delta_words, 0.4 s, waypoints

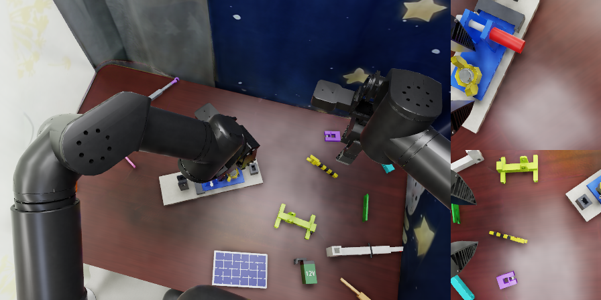R 280 774 296, -6 99 -10, 36 11 93, 45. L 17 917 296, -2 100 3, 79 0 62, 61. Camera 969, 0 93 36, 100 0 0

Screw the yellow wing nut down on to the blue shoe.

R right 0 tipaway 0 open 1 L right 5 up 1 near 4 tipnear 1 ccw 46 tipright 2 open 1
